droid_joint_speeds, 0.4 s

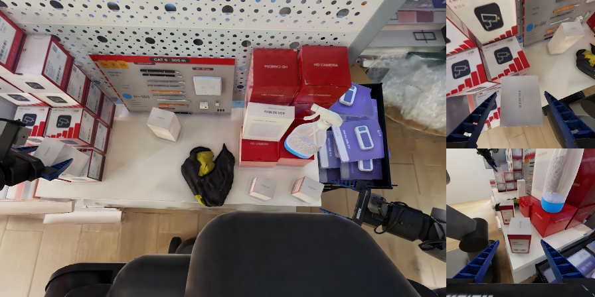R joints -31 -89 98 -80 153 70 105, 217 -308 90, 35 86 -37, 93 -38 0, 91. L joints 37 69 42 -104 -80 -64 -53, 292 508 200, 54 -19 -82, -33 -94 0, 100. Camera 145 21 838, 28 1 -96, 4 -100 0

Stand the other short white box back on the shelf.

[0.00, 0.00, 0.00, 0.00, 0.00, 0.00, 0.00, 0.09, -0.03, 0.01, -0.03, 0.02, 0.00, 0.00, 0.03, 0.40]
